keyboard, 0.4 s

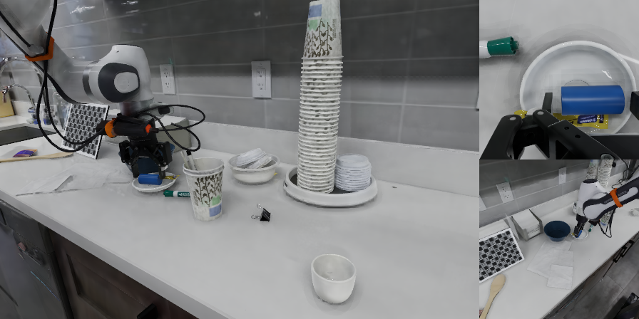R -271 319 810, 0 100 0, -96 0 27, 80. Camera 349, -2 33 94, 100 5 0

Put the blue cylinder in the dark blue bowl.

> a1 r1 s1 x40
